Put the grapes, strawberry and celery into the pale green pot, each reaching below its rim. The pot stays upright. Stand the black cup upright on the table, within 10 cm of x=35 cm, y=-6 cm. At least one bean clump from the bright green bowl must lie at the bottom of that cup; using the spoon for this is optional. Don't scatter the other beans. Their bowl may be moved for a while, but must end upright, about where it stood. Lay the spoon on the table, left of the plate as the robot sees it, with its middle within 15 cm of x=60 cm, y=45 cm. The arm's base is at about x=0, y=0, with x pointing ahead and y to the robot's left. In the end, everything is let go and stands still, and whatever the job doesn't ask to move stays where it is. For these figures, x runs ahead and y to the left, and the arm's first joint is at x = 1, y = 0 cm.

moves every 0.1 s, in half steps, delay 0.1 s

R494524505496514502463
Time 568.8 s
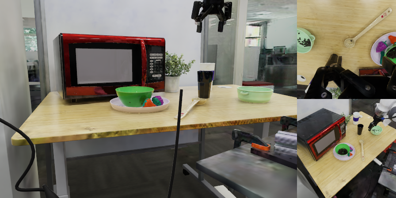C511 R556485468498598521407506465087e624382363

R488548508493528503463
R482574513488542503465
R475590518486550504475
R469598523487554506484
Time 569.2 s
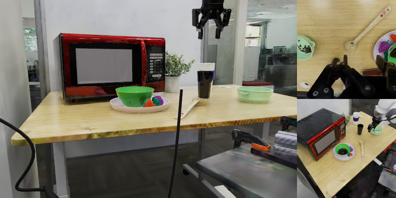C511 R555491468500598518403504477061e621381367

R464598528485556507493
R463598528485556507500
R461596529485558507500
R461598529485556507500
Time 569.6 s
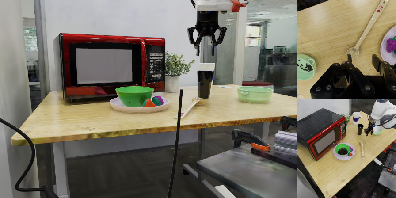C511 R553505469502599512400502503050e612380380

R463598528485556507500
R470574525489542505500
R473574523489542505500
R475574523491544504500
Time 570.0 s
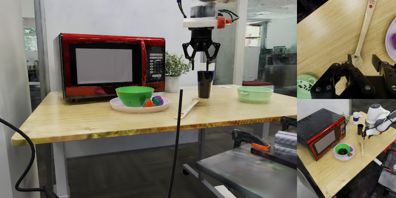C511 R549519471502600504404501527050e605381395

R478556519493536503500
R480558518495524503500
R484554518499514503500
R486552518501510502500
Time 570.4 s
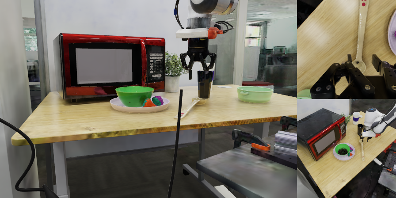C511 R547528472501600500409501542050e602384404

R490548516501508502500
R492540517500506500500
R495532518
R497524517
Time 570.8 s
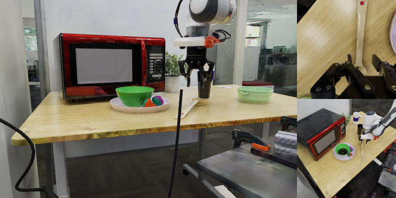C511 R546535472500600499410500544050e599387410

R497522517
R498520514
R498520514
R497518512
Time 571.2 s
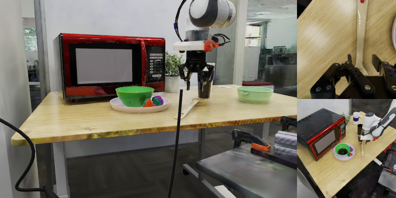C511 R546538473500600499410501544050e598388413

R497512512
R497506512
R497502512
R497500512
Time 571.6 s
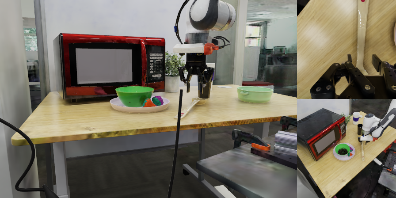C511 R546540473500600499410501545050e598389415

R495500509
R495502504
hold
hold
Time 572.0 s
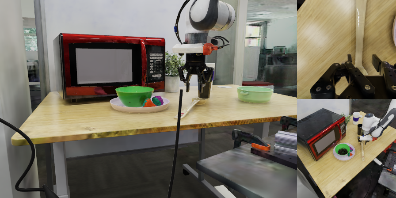C511 R546540475500600500411500545050e597390415

hold
hold
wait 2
R501520502
R500538504
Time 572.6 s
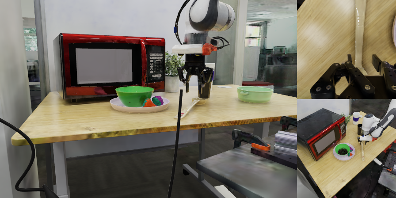C511 R545540475500600500411500545050e597390416

R499542503
R498548501
R496544502
R497538504
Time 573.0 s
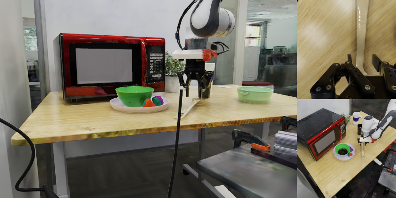C511 R546546475500600500411500545050e595392419

R497526504
R497522504
R496518502
R496518502
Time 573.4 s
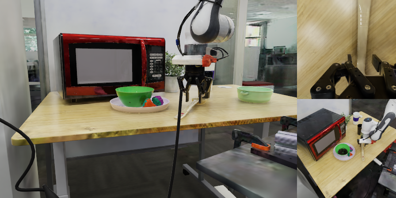C511 R546550475500600500411500545050e593395423

R498520501
R498516501
R498512501
R498508501
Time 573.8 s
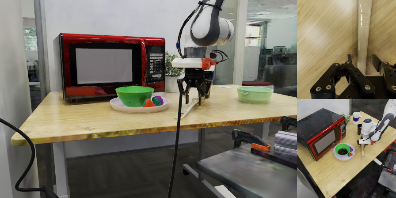C511 R546553475500600500411500545050e592396424

R498504501
R498504501
hold
hold
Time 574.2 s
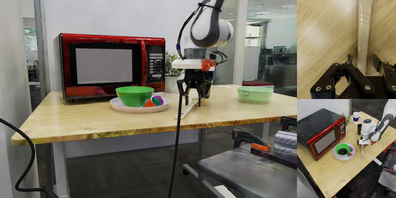C511 R545554475500600500411500545050e592397425

R500502500500498500460
R500502500500498500460
R500500500500500500460
R500500500500500500461
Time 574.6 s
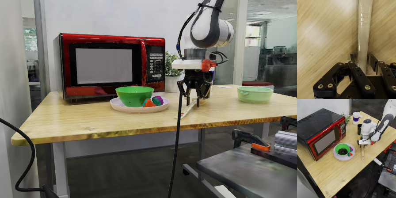C511 R545554475500600500411500545033e592397425

R500500500500500500471
R500500500500500500479
R500500500500500500480
R500500500500500500480
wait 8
R500474500500494500490
R500448500500490500490
R496404497500482500490
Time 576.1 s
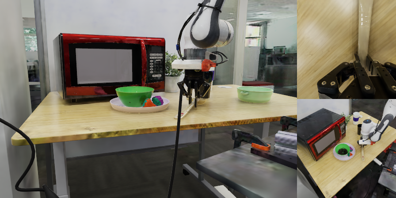C511 R545554476500600500410500544020e592396424

R495364494500476500490
R475344485497468499490
R458340476497464499490
R443374467496466497490
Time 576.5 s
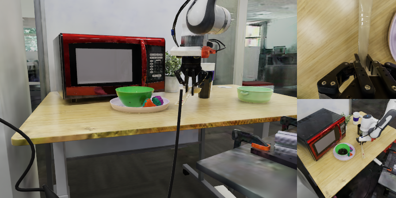C511 R541539477499600501406499534020e595391417

R432412463496470497490
R426450464496474497490
R420472466495476498490
R418484470495476498490
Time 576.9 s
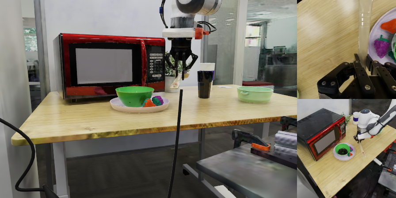C511 R529526473499600502402498521020e597387409

R413492474494478496490
R412498477494478496490
R409502480496478495490
R407502481496480495490
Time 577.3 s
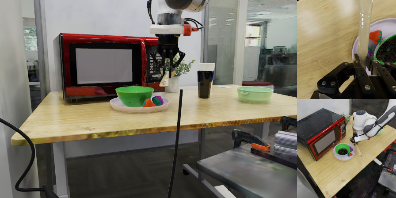C511 R516524469498600502401498510020e593389411

R407502481496480495490
R405500480496482495490
R406500482496482495490
R406500482496484495490
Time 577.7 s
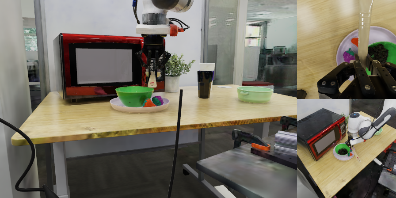C511 R502525466498600501400498500020e587393414

R406500482496484497490
R404500483498484496490
R404498483498484496490
R403498481497484495490
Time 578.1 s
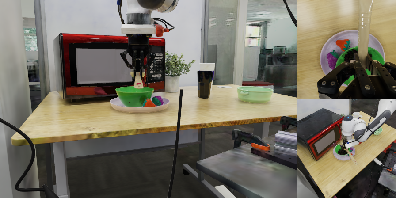C511 R488525464498600501400498491020e581398417

R403498481496482495490
R404500483496482495490
R402504484496482497490
R403510486496480497490
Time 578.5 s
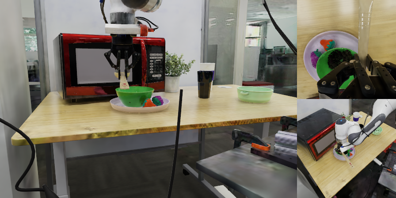C511 R474525460499600501401499483020e573404420

R403514486496478497490
R413532488496478495490
R419550491496482495490
R426564493496484495490
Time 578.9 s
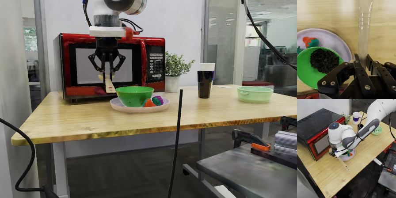C511 R461528457499600501403499474020e565412421

R445578499496488497490
R462580504498492496490
R476574509498494496490
R481554511
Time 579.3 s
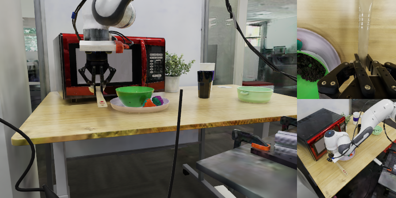C511 R454540455500600500405500470020e558423423

R484540512
R485530511
R489524510
R491518509
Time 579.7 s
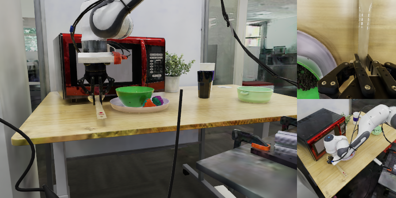C511 R453549455501600500405501470020e555430424

R493510508
R493508508
R493508510
R493510510
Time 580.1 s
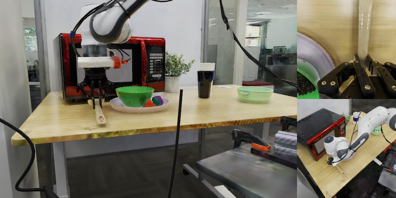C511 R453552455501600500405501470020e554432424

R495508509
R494504507
R494500507
R493496508
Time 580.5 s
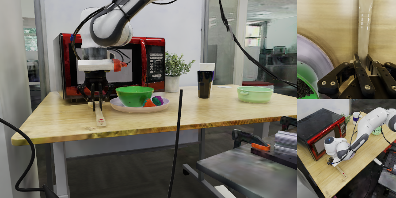C511 R453554455501600500405501470020e554433424

R494496507
R494496507
R494496507
R494496507501498502525
R495496509501498502525
R496496506501498502525
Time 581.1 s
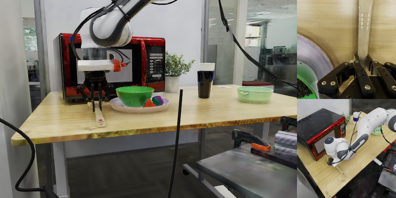C511 R452554456501600500405501469023e553433424

R498498505498498501518
R499498503498498501509
R500500500
hold
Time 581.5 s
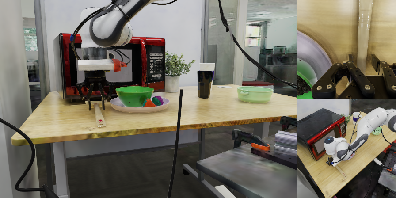C511 R452554457500600501405500468045e553434424

hold
hold
hold
hold
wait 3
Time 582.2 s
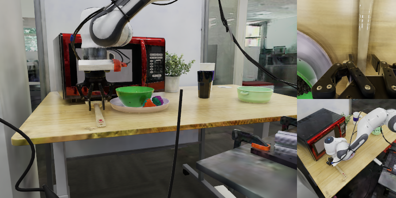C511 R452554457500600500405500468045e554434424

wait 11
R502476499
R502450499
R506410499507498501500
R512372501512496503500
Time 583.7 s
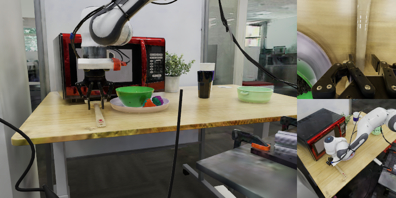C511 R451552456499600499405499468045e554432424

R543358498520492504500
R578356492525490506500
R610394491527490505521
R631432492527492505521
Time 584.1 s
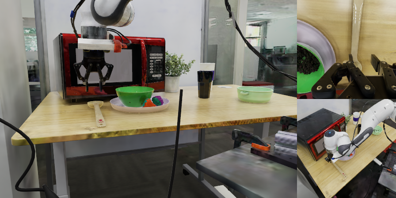C511 R451534457494600506407497465046e559420421

R641464494524494504518
R641482494522496505510
R639486495520496506500
R632484494521496508500
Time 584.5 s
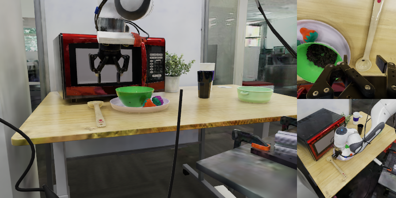C511 R466529456491599515409498460066e569405417

R629482493519498509500
R627480489519498509500
R623478489519498509500
R619486491520496510500
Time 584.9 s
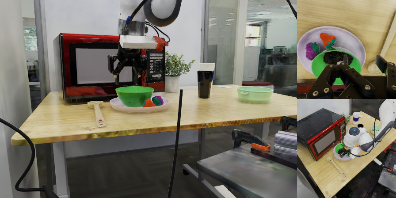C511 R482530456488597522410499457066e577397412

R617492492520496510500
R609500491518496511500
R578496488513498509500
R554506493508498507500
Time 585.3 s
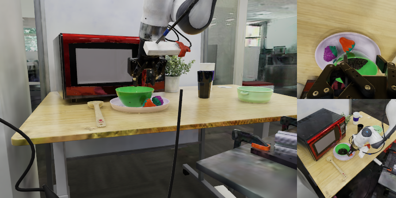C511 R497532457484594531411500454066e583392408

R532514498505500506500
R521520501503500507500
R515526504503500505500
R510528502
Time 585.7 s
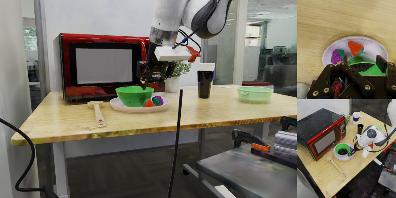C511 R504534458482592534412500453066e584391408

R504524500
R496520502
R490518502
R486518504
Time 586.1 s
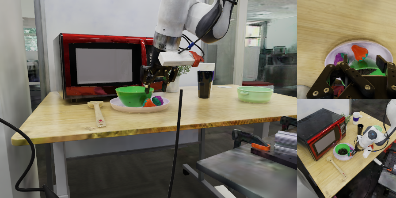C511 R506538458483592534412501453066e582393409

R485520505
R485520507
R486514504
R488508503
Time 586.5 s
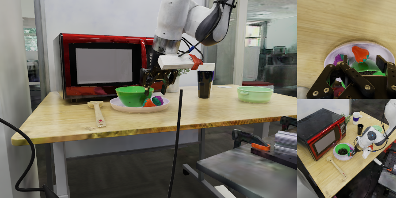C511 R506540459483592534412501453066e580394410

R489504501
R488500499
R490500498
R490500498
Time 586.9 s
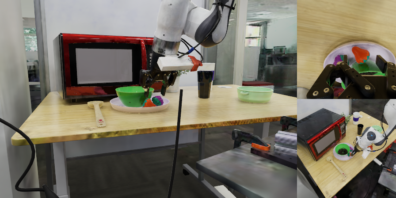C511 R505541459482592534412500453066e580395411

R493500499
R496502500
hold
hold
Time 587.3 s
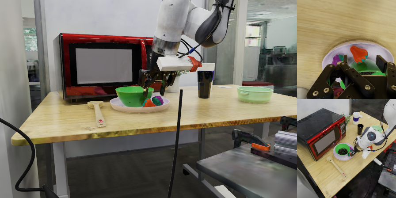C511 R504541459481592534412499453066e579395411

hold
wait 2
R495512504500504500500
R492526511497506499500
R489538514497506499500
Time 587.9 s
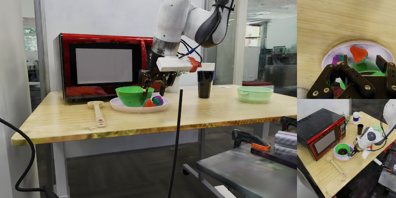C511 R504541459481592534411499454066e578396411

R488546517
R489548518
R488546517
R489534514
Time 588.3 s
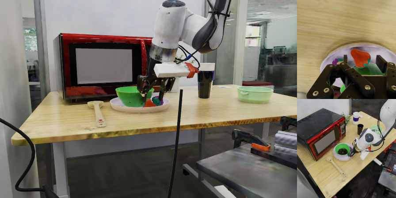C511 R503547461482593534410499456066e575399414

R488528512
R489522510
R491520509
R492514506
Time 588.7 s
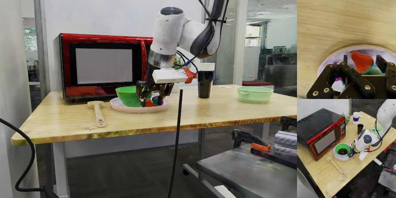C511 R502552463482593533410499456066e571403416

R494510505
R495506503
R496504502
hold
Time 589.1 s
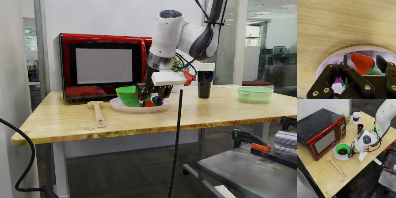C511 R501553464482593533410499456066e570404417

hold
R498502501500500500460
R498500501500500500460
R500500500500500500460
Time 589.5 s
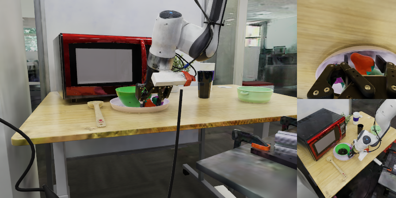C511 R501553464482593533410499456059e570405417

R500500500500500500460
R502500499500500500460
R502502499500502500460
R502502499500502500460
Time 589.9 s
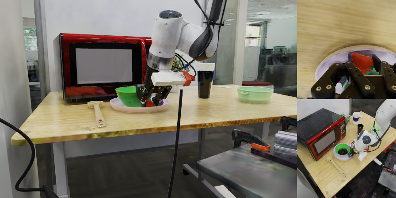C511 R501553464482593533410499456048e570405417

hold
hold
hold
hold
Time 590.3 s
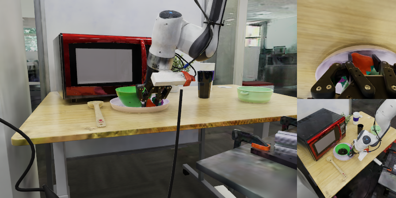C511 R501553464482592534410498456048e570405417

R503494496
R505486496
R505486496
R505486496
R505486496
R505486496
R505486496
R505486496
R504488498
R502492499
R503496501
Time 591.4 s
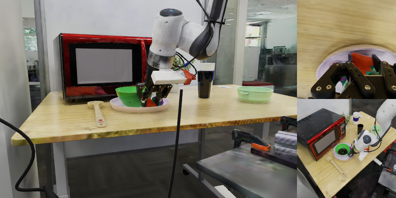C511 R501552463482593533410498457048e571404416

hold
R502502504
R500504504
R499504503
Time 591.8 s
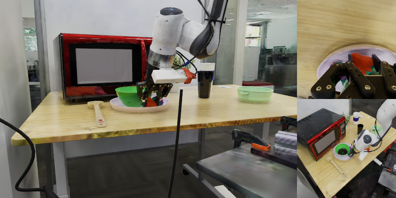C511 R502551463482593533410498456048e571403416

hold
hold
hold
hold
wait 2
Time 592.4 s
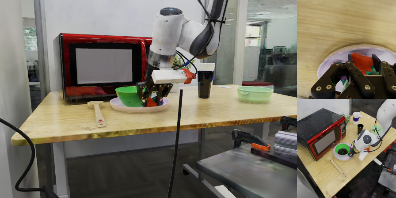C511 R502551463483593534410499456048e571403416

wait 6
R508480494
R517460485
R532430474
R550402466
R584382472498498501490
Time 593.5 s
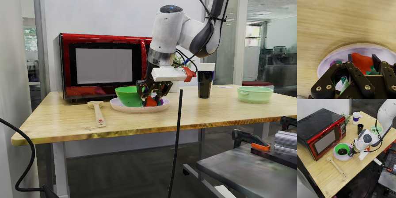C511 R502549462482593533410498456048e574401415

R612372479
R602400486
R602426497496500502490
R596450502
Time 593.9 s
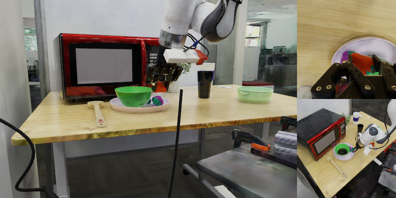C511 R512535462482593533410498456048e586391409

R596466513494498505490
R596472521494498507490
R597476528495498509490
R595478533497500508490
